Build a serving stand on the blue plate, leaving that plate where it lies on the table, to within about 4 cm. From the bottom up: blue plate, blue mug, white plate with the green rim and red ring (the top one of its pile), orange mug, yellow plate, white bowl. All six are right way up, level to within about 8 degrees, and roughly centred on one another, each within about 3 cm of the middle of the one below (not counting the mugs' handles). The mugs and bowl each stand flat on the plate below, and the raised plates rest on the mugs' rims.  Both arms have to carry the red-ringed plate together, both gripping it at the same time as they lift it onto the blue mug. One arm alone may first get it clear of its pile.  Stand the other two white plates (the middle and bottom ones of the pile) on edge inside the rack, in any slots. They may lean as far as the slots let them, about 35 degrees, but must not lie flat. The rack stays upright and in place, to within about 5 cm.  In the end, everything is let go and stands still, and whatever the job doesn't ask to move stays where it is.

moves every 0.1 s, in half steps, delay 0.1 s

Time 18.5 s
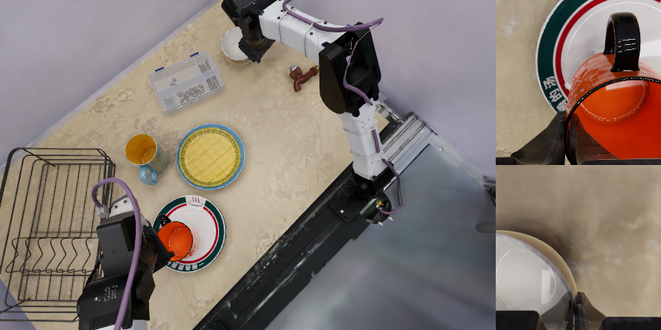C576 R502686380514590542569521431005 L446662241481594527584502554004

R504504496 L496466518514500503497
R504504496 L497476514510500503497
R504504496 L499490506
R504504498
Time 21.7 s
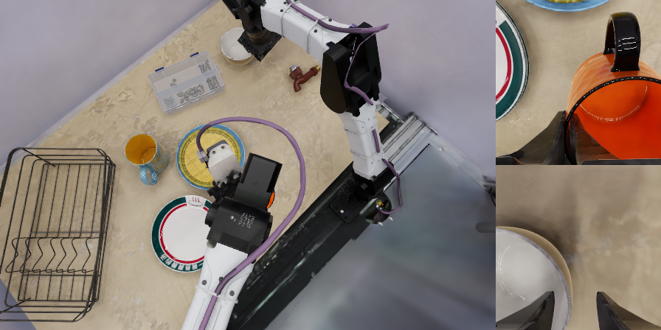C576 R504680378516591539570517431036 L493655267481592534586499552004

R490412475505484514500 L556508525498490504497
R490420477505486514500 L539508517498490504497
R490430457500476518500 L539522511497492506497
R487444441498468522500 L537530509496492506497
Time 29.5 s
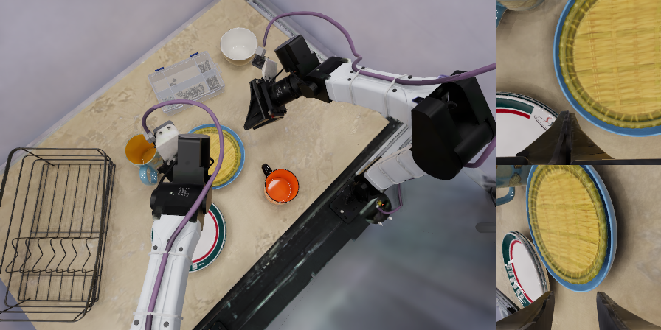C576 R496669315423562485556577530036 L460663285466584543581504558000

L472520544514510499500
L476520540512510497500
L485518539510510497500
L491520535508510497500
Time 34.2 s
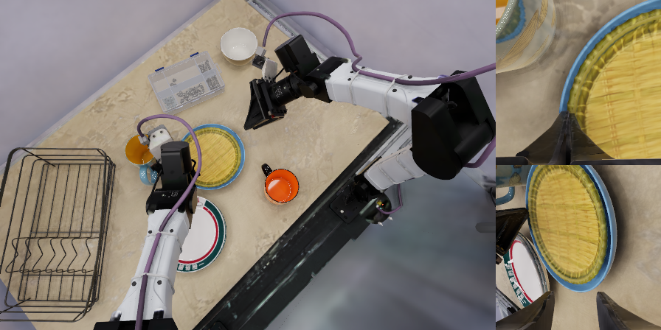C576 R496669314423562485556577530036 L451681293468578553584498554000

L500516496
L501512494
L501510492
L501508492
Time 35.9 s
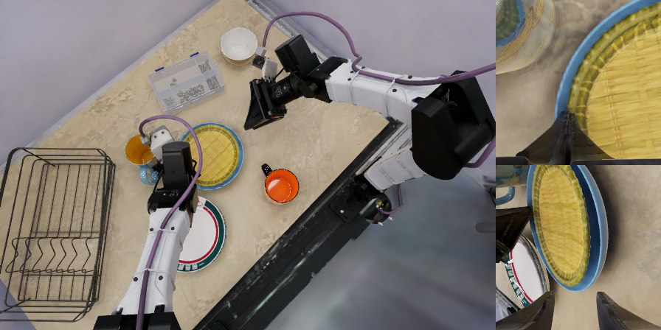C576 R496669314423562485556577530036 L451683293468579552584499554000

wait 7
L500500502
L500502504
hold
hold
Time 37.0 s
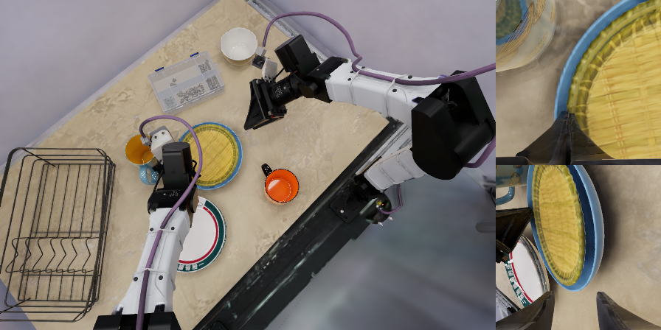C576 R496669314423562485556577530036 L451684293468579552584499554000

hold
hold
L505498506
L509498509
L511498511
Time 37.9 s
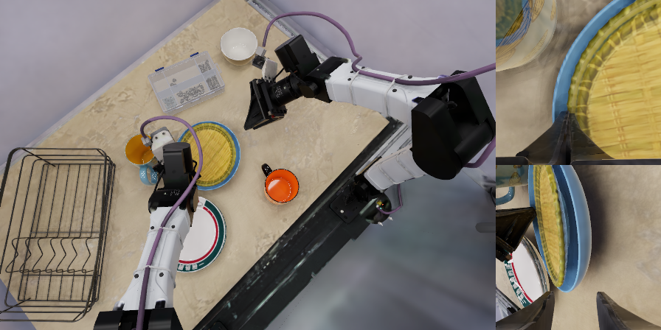C576 R496669314423562485556577530036 L451685292468580551584500554000

L511490513
L511490513
L509490513
L507490511
L503488508
L501492506
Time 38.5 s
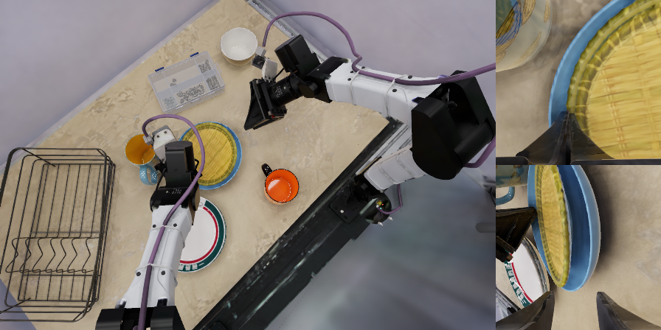C576 R496669314423562485556577530036 L451685293467580551584500554000

L502494504
L502496502
hold
hold
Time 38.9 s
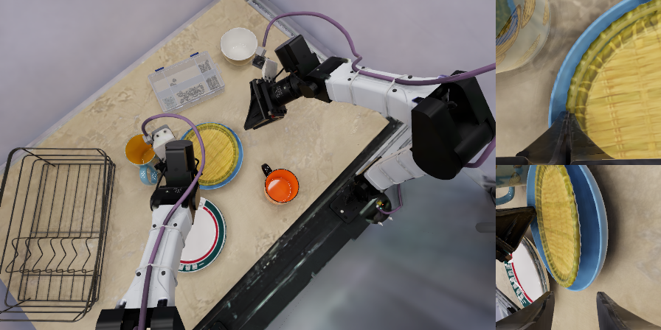C576 R496669314423562485556577530036 L451684294467579551584500554000

L500496502
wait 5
R480516498500500498500
R460532495500500496500
R446544495501502494492
R438548497503502494492
R449532508504506498490
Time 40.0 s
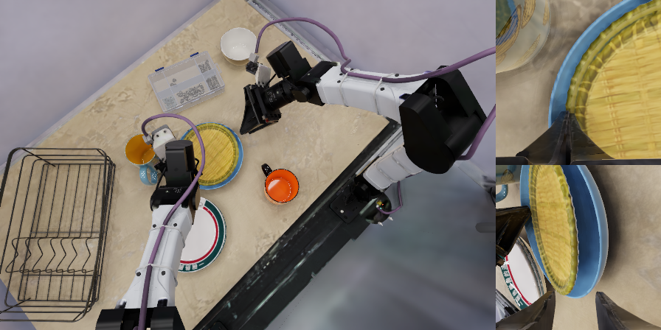C576 R493673312425563482557576530031 L451684294467579551584499555000

R456518516506508503495
R460510519508508505494
R463508515506506504500
R463512511506506503500
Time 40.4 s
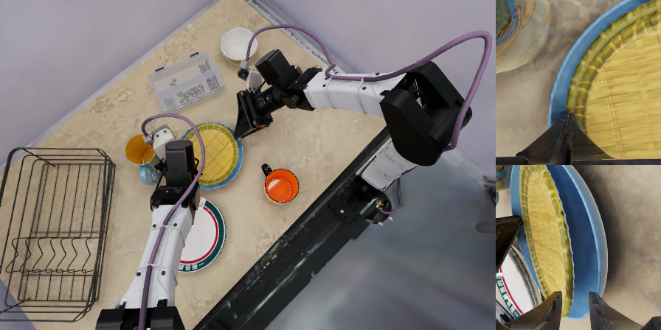C576 R488677311426564482558576530024 L451684294467579551584499555000

R465512511504506502500
R463510511504506502500
R463510511504506502500
R469504513506504504500
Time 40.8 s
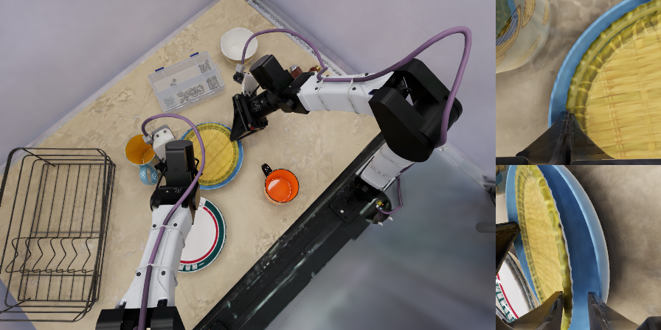C576 R485681310426565483559575530022 L451684294467579551584499555000

R473498516506504504500
R476492518506504504500
R478490518506506504500
R481490516506506504492
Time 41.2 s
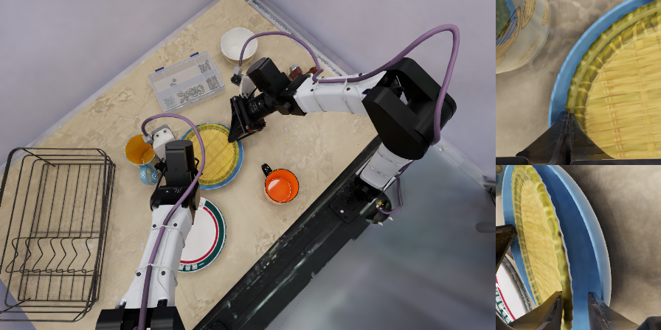C576 R484682310426565483559575530022 L451684294467579552584499555000

R481490516506504504492
R483490515504504504494
R487492511
R494496505
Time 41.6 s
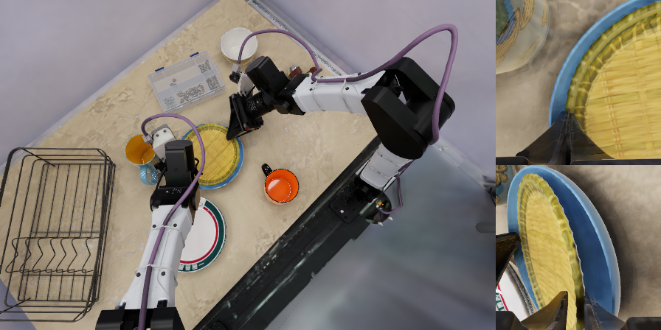C576 R482681312425564485558575530015 L452684294467579552584499554000

hold
R498500500500500500485
R498498498500498500485
R498498498500498500492
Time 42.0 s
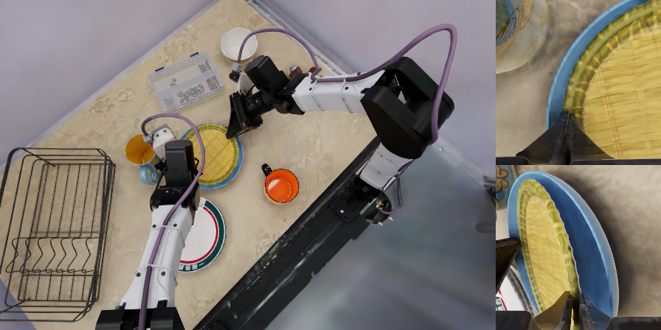C576 R482681313425564486559575530007 L452684294468579552584499554000

hold
hold
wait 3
L494484496500500500514
L489470491500500500507
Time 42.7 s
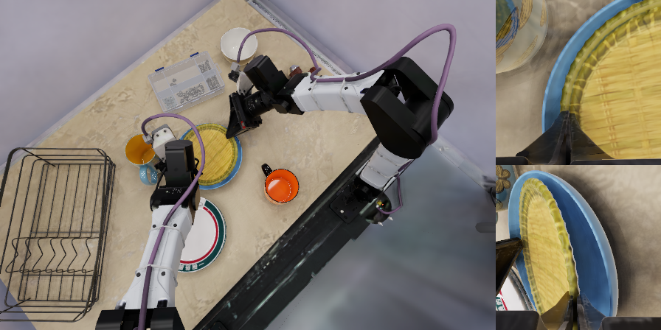C576 R481681313424564486558575530005 L452684294468579552584499554000

L483450488500500500509
L483430488
R504492498491500513496 L475408490504500500507
R506482499484498527496 L466396493506500501505
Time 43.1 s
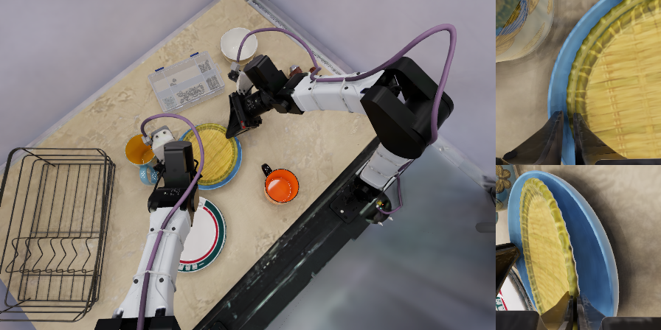C576 R481681313424564486558575530005 L452681291468581550584500554010

R508472501476498540496 L467392491506498501508
R510468497470498548496 L473396486502498498505
R506470497477498538496 L488398477498496498508
R499470490483496529496 L500396472496496496505
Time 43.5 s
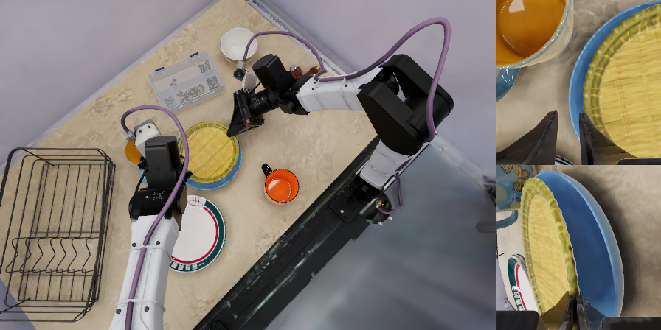C576 R482679313417553482548584523005 L448667290468580551584499555019

R497472490492496519496 L507400466496494496500
R501480490495496514496 L513398463497492494505
R505488488493496509496 L517398461495492494505
R507492489493496507496 L520398460495490494500
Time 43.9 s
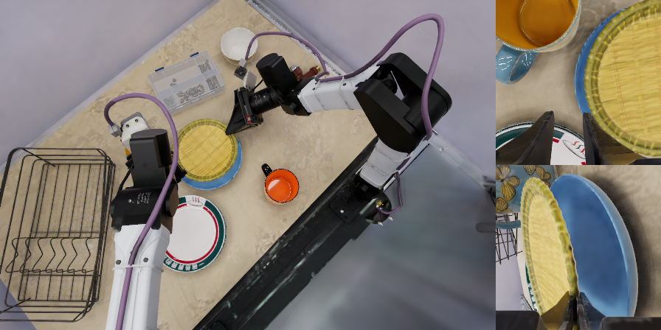C576 R480676313413546480542588521005 L448654287468581549583498556025

R507494491494498505496 L515424467496492496500
R504494496 L513428461494490497505
R502496500 L510424459494490497505
R502496502 L509414463494488497500
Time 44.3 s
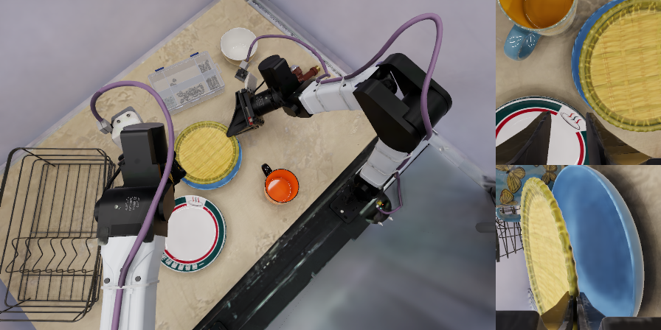C576 R481676312412543477539590519005 L452642284469583547581497558030

L497412468496488500504
L487428465494488501500
L464468473490488503500
L445502485488488505500
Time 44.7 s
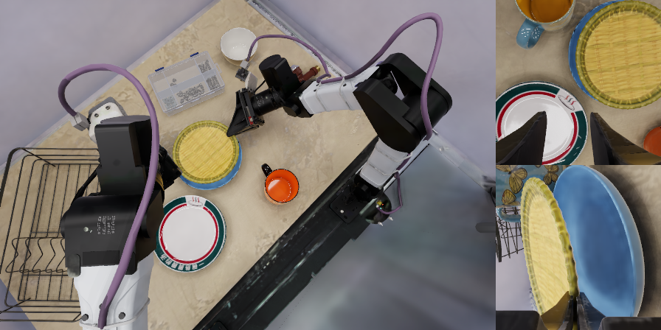C576 R481675312412542477539590519005 L453627281470582549580494560035

L424536499489490507500
L408552514493490509500
L412556525499494510500
L421562537503498510500
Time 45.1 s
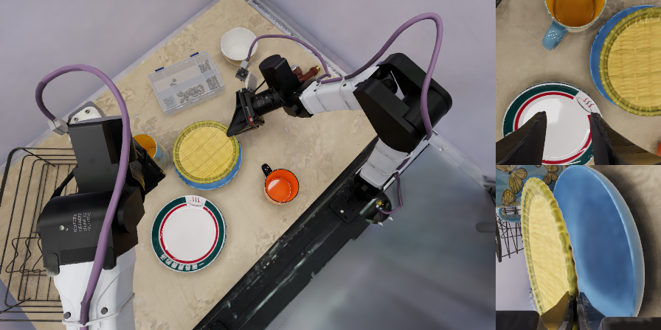C576 R481675312412542477539590519005 L444629278466584543576498564035

L426564548505500508500
L429566552507500509500
L446552546507502507500
L458558543506500504500
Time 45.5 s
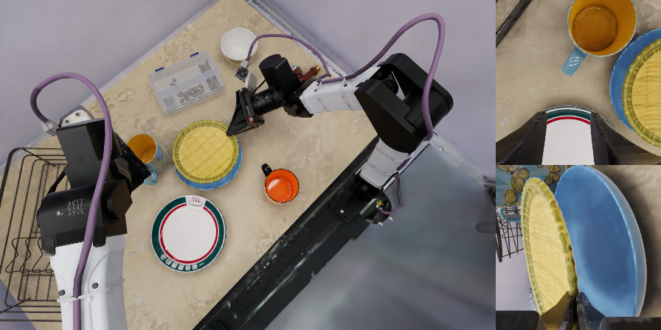C576 R481675312412542478538590519005 L434637282462583542575501566035

L466554541504500504500
L470554542
L469556535500498504500
L472552528
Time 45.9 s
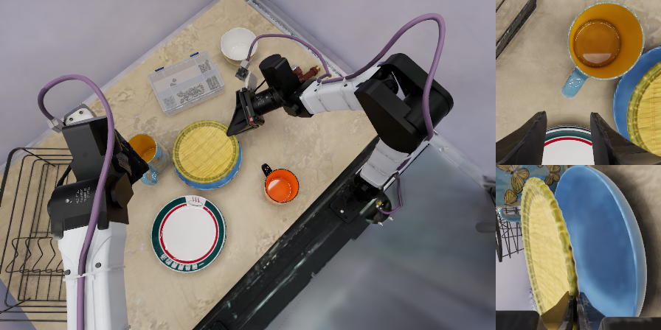C576 R481675312412542478538590519005 L431643285461582543575501566035

L476542524
L478536520502496504500
L479534516502496504500
L479536514500494504500
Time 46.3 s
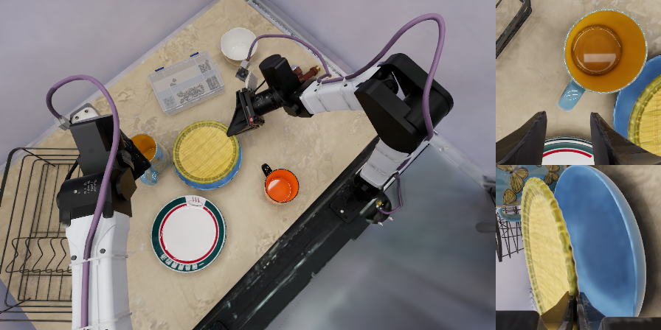C576 R481675312412542477539590519005 L430648288461582543575502566035

L479538514500494504500
L479538514498494504500
L479532512497494506500
L479526510499494506500
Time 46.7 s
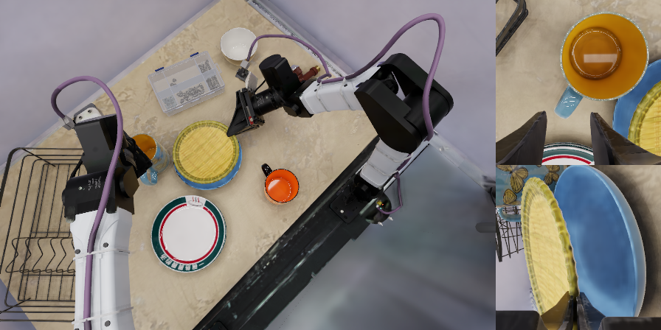C576 R481675312412542477539590519005 L430651289461582542575502566035

L481520508499494506500
L481514506502494504500
L483516507500496504500
L484516505
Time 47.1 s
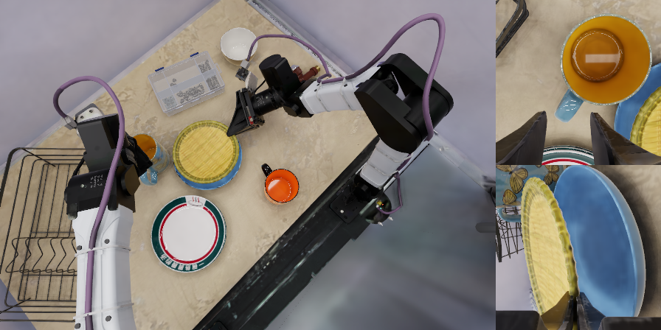C576 R481675312412542478539590519005 L429652290460582542575503566035

L486516505
L488514501
L490506499
L494500499
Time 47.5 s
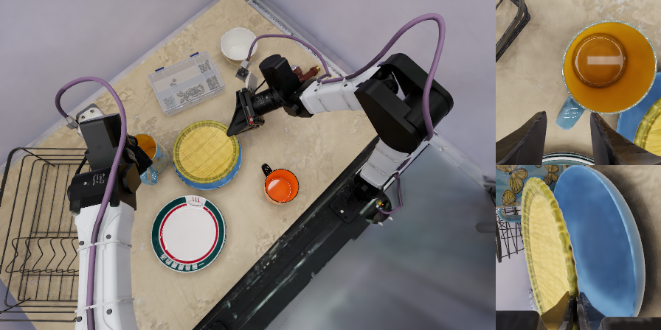C576 R481675312412542478539590519005 L428654291459581541574504567035

hold
hold
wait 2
R520480502500508500496 L491518507
R540462505502516500496 L481538516
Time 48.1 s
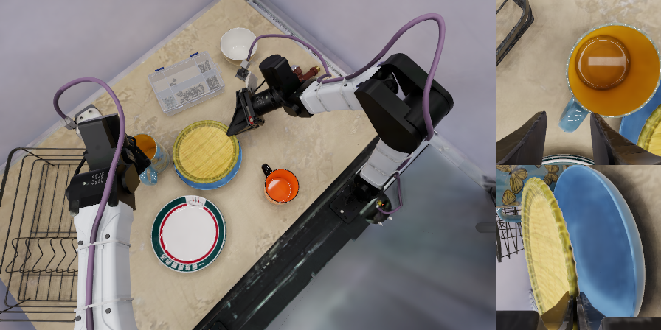C576 R481675312412543478539590519005 L427654291458581541574504568035

R565450514502530502496 L474550522
R574444522502538502496 L472558524
R564462524498536502496 L480546522
R564488528496540500496 L486532523
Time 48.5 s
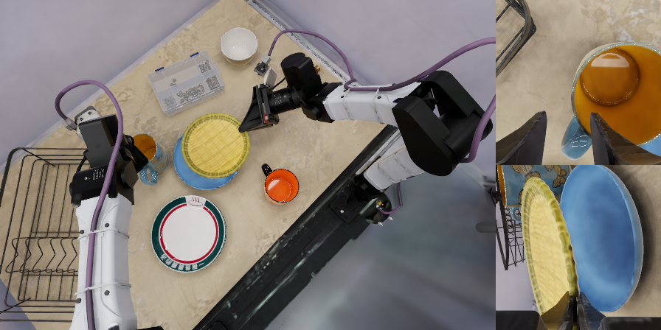C576 R491668313409541491539590517005 L423661293457581539572505569035

R568508532494546497496 L490524523504504498500
R577524539492550497496 L490522523504504498500
R576520553498552500496 L490522523504504498500
R556510553504542504496 L494518520502506498500
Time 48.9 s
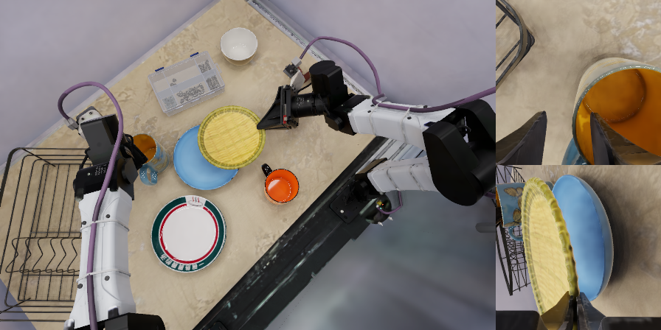C576 R503670317411544509544590505005 L420666295456581539572505569035

R549508562506536504496 L499508516504506498500
R546504570506530504496 L503498512504506498500
R551502585508530505496 L505494512504506496500
R538502568506522504496 L505494508504506496500
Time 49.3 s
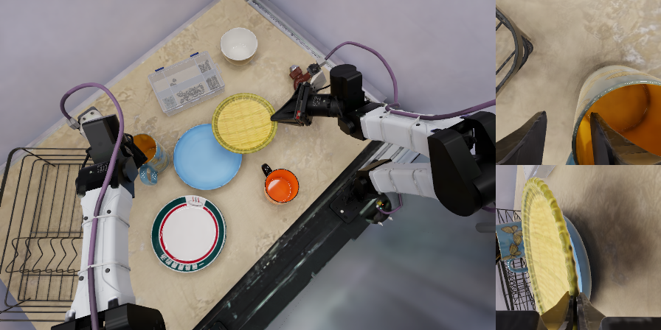C576 R511672324414544524545589498005 L419668296456581539572506569035

R533514561506518504496 L507496509502506496500
R531520561506514504496 L505494506
R531522563508514505496 L504496504
R526536552508512505496 L502494504502502498488
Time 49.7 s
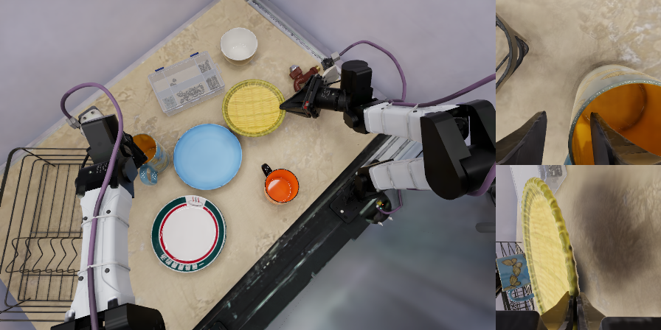C576 R519676335418545537544589490005 L420668297458581540573504568035

R511542539512506505496 L500494504502500500488
R500540526514500505496 L500494502502500500468
R499534516512500505496 L500494502502498502476
R495516516516498505496 L498494502502498502485
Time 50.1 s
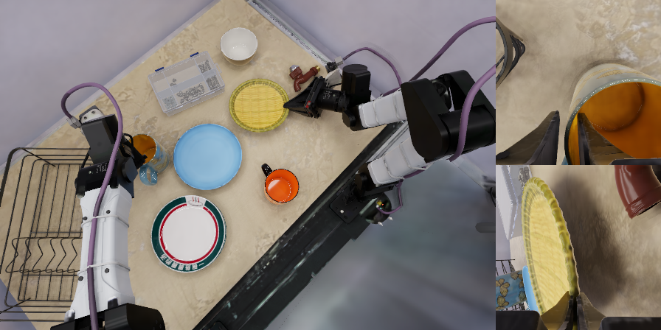C576 R522685339421546540544588485005 L420668297459581541574503567011

R494508518516498505496 L498494500500498502495
R495510516514498505496 L498494500500498502495
R497512512510498505496 L498494500500498502495
R497510510510498505496 L498480500
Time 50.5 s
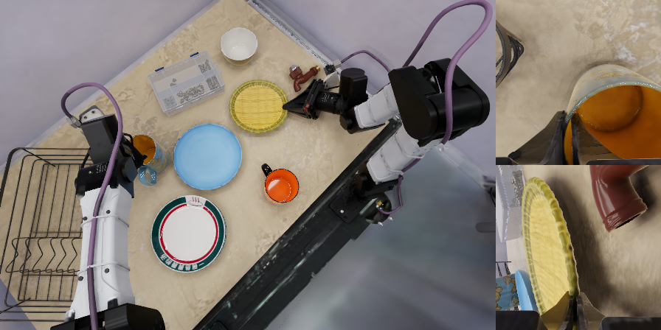C576 R522689341420544541543589488005 L420668297459581541574503567006

R497508508508498505496 L498466500
R498510504 L498456500
R500508502 L498448504
R500508502 L497446508508500503495
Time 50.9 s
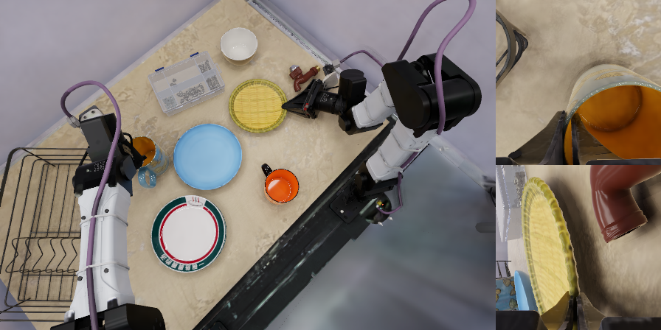C576 R521689342419541542542590492005 L420667296460583538574505567006

R500508500 L497450508508500503495
R500508500 L497452508508498503495
R502510500 L497448508508498503495
R502510500 L497446510510498503495
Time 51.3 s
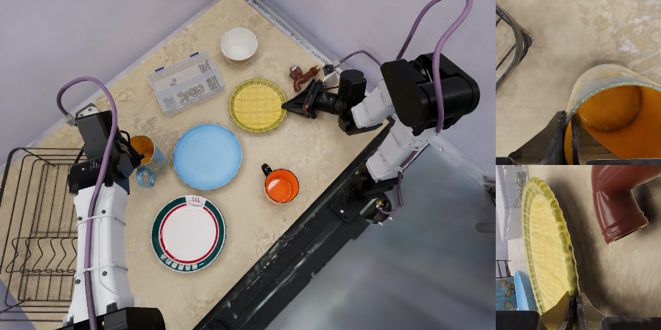C576 R521689342419541542542591493005 L420664296460583538574505567006

R502510500 L497452510510500503495
R502508500 L497460510508500503495
R502508500 L497464508508500503495
R502508500 L497464510510500503495
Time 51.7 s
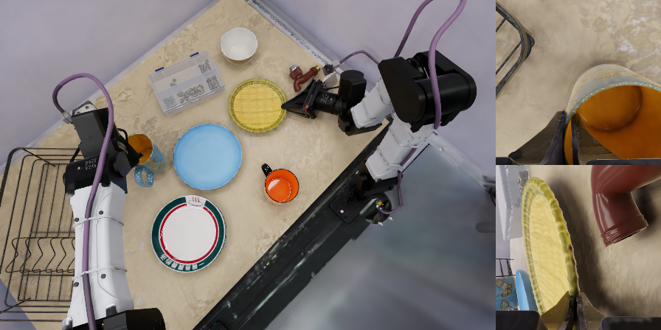C576 R521690342418539542540591493005 L420662296460583538574505567006

R502508500 L497468512510498503495
R502508500 L497468512510498503495
R502508500 L497470512510500503495
R502508500 L497472510508500503495
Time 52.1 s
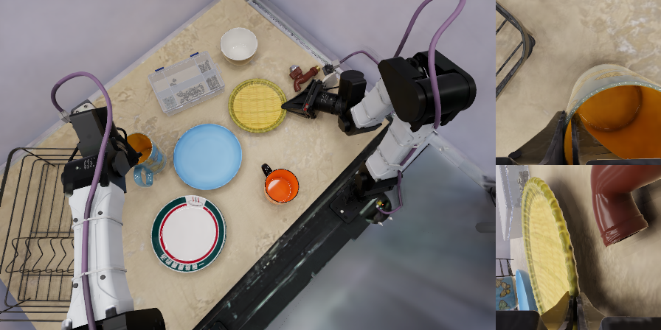C576 R521690342418539542540591494005 L420661296459583538574505567006

R502506498 L497480506506500503495
R502506498 L499482506506500503495
R502506498 L500484504
R502506498 L500486502
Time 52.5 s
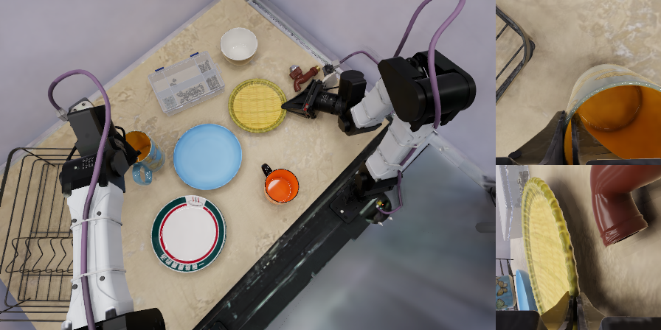C576 R521690342418539542540591493005 L420660297459582539574505567006

R502506498 L500486502
R502506498 L500488502
R502506498 L500488502
R500506498 L500490502
R500506498 L500494502
R500506498
R500506498 L502508498
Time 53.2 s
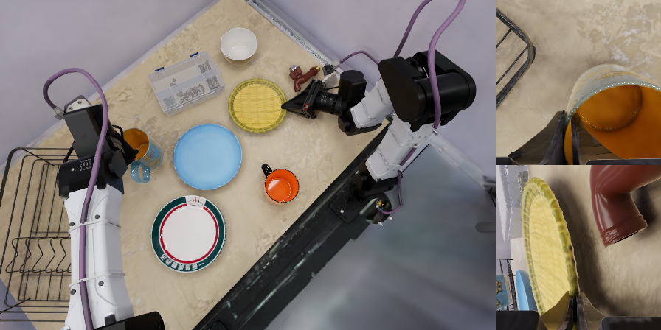C576 R521690342418539542540591493005 L419657297458581542574503567006

R500506498 L502510498
R502504498 L502510498
R502504498 L502510498
R502504498 L502510498
R500504498 L502508498
L502508498
L502508498
R502502500498502498519 L509486507498506500495
R502502500498502498519 L519462516498510500495
R502500500500502498517 L538442523498516500495
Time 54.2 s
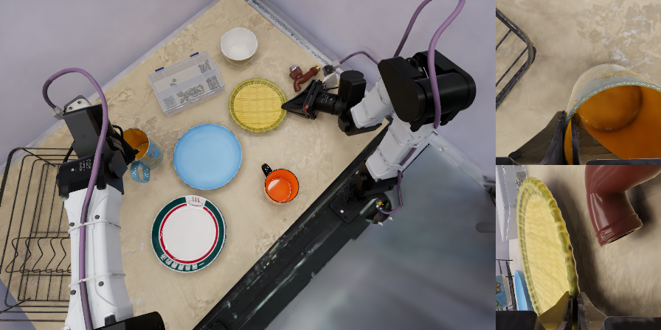C576 R521690342419540542541591492013 L419656297458581542574504567006

L556432531498522500495
L554464525494520497495
R502496502500502500515 L571504510486520495495
R502490502500502500515 L580532499481520492495
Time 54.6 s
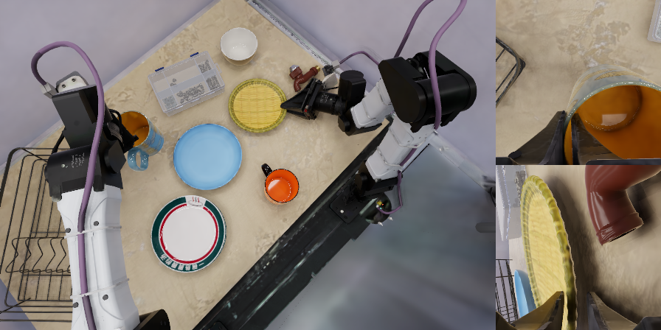C576 R521690342418540542541591493022 L426641303459576551579502561006

R502488502500502498512 L589538498481522492495
R504498500 L594538500485526493495
L598540500488528495495
L602542499490530495495
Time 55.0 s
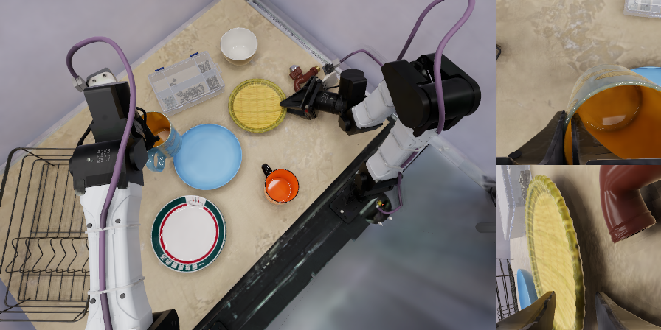C576 R521688342418540542541591493034 L438643303464579550584505553006

R515492493 L597542498494528496495
R527486486 L590528504503526494495
R529484484 L567510510508520495495
R540478473 L549522512510514495495
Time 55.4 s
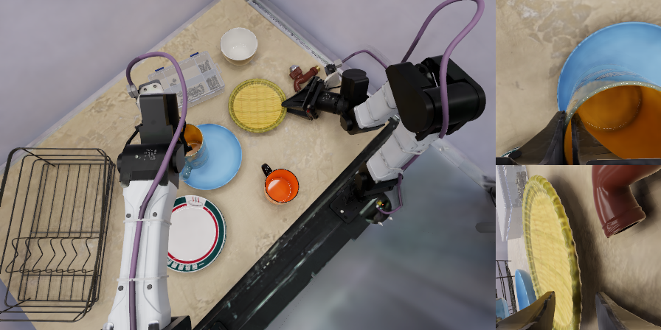C576 R524689341420542543543590491034 L453654301472583548591508541006

R545468468502496504500 L531540513510510497495
R552456460505494506500 L517542510508506497495
R546444458511490507500 L511534509506506497495
R510418459523482510500 L509514515506504497495
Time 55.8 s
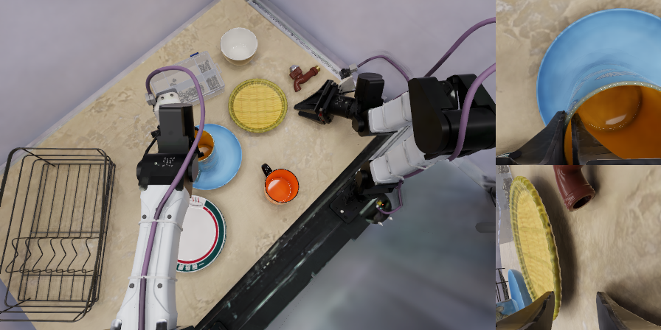C576 R532689339425547546546588485035 L457660301474583550592507538006

R479396460533478511500 L509504517508504497495
R467408469531478513500 L511502513506504497495
R450410472529478511493 L509508507504504496495
R440414477525480508493 L508512503500504496495
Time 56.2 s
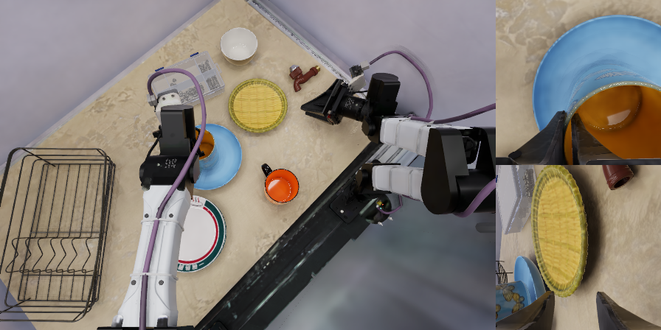C576 R535678334424543549548588497035 L457662302474581552592506538006

R430406478528482506494 L508512503
R442406493527490508500 L508508503
R442404501526494506492 L510510503500504496495
R433402504524496504492 L510512501500504496495
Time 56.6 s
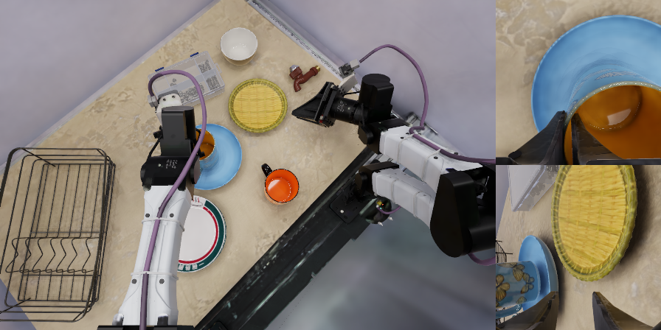C576 R527672328422543545551586508028 L457663302474581552593506538006

R420390501528494500494 L510514501
R433394506528496504500 L508512501
R434406502526500500492 L508510503
R428422492521500494491 L508508505500504496495
